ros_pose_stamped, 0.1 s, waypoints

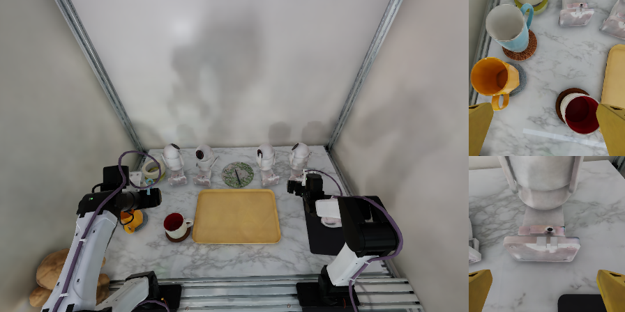R 430 -315 71, 83 -9 -55, -11 -99 -1, 93. L 264 347 228, 54 10 -83, 17 -99 -1, 92. Camera -116 -2 841, 69 1 -72, -1 -100 -2
right_pose: {position: {x: 0.4301, y: -0.3149, z: 0.0714}, orientation: {x: 0.878, y: -0.051, z: 0.476, w: 0.024}}
right_gripper: {position: 0.0926}
left_pose: {position: {x: 0.2635, y: 0.3469, z: 0.2280}, orientation: {x: -0.954, y: -0.079, z: -0.288, w: 0.028}}
left_gripper: {position: 0.0917}

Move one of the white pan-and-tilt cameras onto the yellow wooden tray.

right_pose: {position: {x: 0.4307, y: -0.3158, z: 0.0668}, orientation: {x: 0.879, y: -0.056, z: 0.473, w: 0.029}}
right_gripper: {position: 0.0930}
left_pose: {position: {x: 0.2770, y: 0.3462, z: 0.2561}, orientation: {x: -0.937, y: -0.069, z: -0.341, w: 0.024}}
left_gripper: {position: 0.0927}
